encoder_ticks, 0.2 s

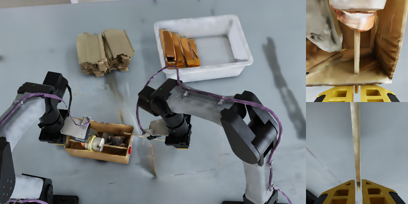R joints 52 110 79 -74 7 -30, 194 -97 63, -7 -28 -96, 99 -14 -3, 3. L joints -9 74 47 -63 3 87, 191 272 76, 0 -5 -100, -100 10 -1, 3. Camera -271 -20 1053, 52 2 -85, 4 -100 0
2638,3294,2944,1203,2127,1707,3,1946,2885,2586,1330,2079,3033,3

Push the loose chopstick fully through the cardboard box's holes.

2650,3296,2969,1264,2086,1708,0,1944,2893,2588,1329,2103,3036,0
